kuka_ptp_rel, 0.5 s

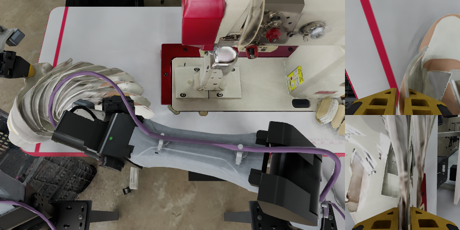R joints 73 120 97 -42 48 -24, 254 116 151, 79 7 -61, 61 -10 78, 5. L joints 26 119 91 -65 33 42, 381 399 88, 21 -51 -83, -30 -84 44, 3. Camera 4 -5 697, 37 0 -93, 0 -100 0

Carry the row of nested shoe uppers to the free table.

R: PTP_REL {A1 0.10, A2 0.13, A3 0.30, A4 -0.30, A5 0.15, A6 0.37}
R: GRIP(0.2)
L: PTP_REL {A1 -0.15, A2 0.03, A3 0.16, A4 -0.35, A5 -0.09, A6 -0.03}
L: GRIP(0.0)
